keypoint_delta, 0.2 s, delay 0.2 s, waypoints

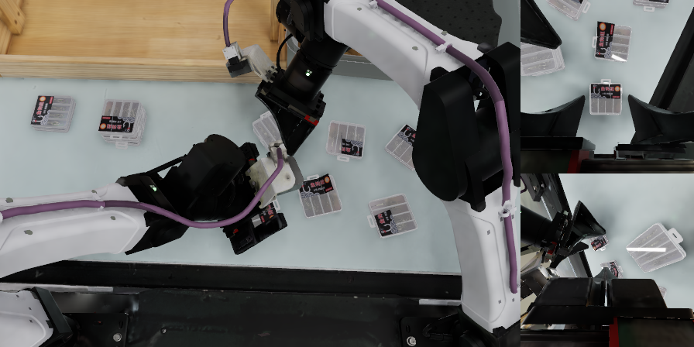R 40 620 288, -46 77 -44, 23 58 78, 0. L -10 680 204, 66 71 25, 35 0 -94, 87. Camera 708, -1 93 36, 100 1 0

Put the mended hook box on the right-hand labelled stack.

R503511503501502502503502502 L498506501500499493500501503
